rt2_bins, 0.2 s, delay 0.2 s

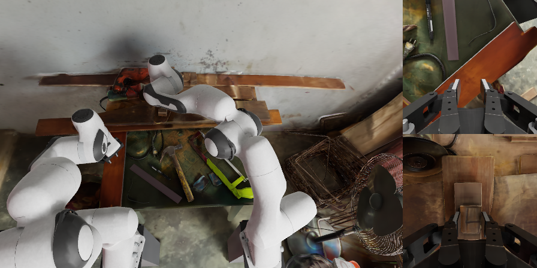R 654 140 141, 8 4 -100, -5 -100 -4, 30. L 320 349 192, 1 0 -100, -78 63 0, 31. Camera -168 -15 1196, 51 -3 -86, -4 -100 2

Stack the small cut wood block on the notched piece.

0 128 128 128 128 128 128 254 128 128 128 128 128 128 162
